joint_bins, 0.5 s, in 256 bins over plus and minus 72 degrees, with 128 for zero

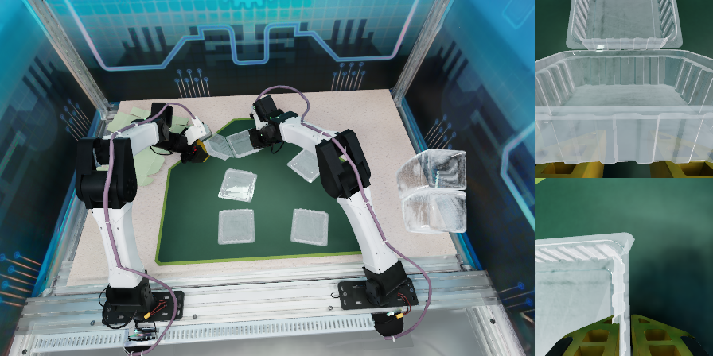R joints 28 142 115 -29 -4 12, 529 -8 19, 45 32 -83, 35 -92 -17, 5. L joints -4 126 90 -32 40 58, 472 165 45, 23 -66 -71, -94 -34 1, 27. Camera -136 -6 824, 53 -3 -85, -6 -100 0

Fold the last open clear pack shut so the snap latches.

124 127 125 132 114 134 0 116 135 150 122 123 114 76
